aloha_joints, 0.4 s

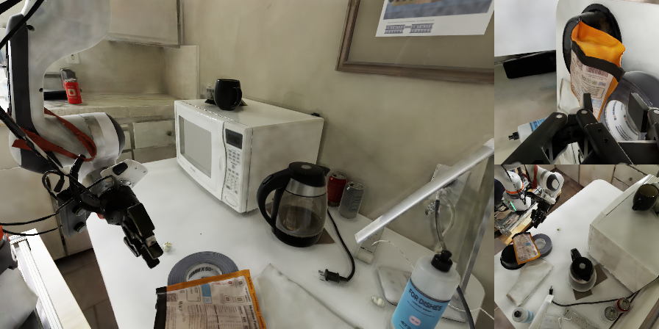R joints -25 12 44 -167 -75 108 90, 239 -112 117, 5 -89 -46, 2 46 -89, 42. Camera 69 -478 483, 70 60 -39, 67 -74 7
[-0.432, 0.202, 0.762, -2.913, -1.304, 1.877, 1.575, 0.48]

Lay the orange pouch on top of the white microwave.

[-0.359, 0.421, 0.702, -2.847, -1.344, 1.715, 1.687, 0.48]
